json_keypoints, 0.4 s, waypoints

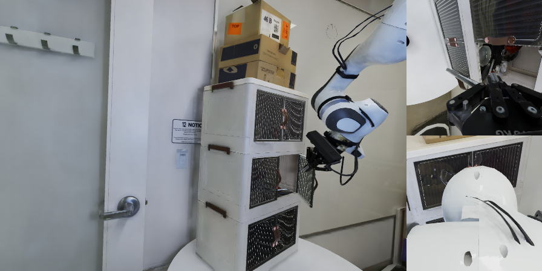R 578 -263 473, 65 -9 -75, 74 -10 66, 0. Camera 152 570 628, 82 -57 -4, -57 -82 5
{"arm": {"points": [499.1, -251.5, 563.1, 570.2, -261.8, 466.4, 585.0, -263.7, 479.6]}}

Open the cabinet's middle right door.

{"arm": {"points": [473.6, -291.5, 563.6, 541.9, -307.4, 465.7, 556.7, -311.0, 478.7]}}
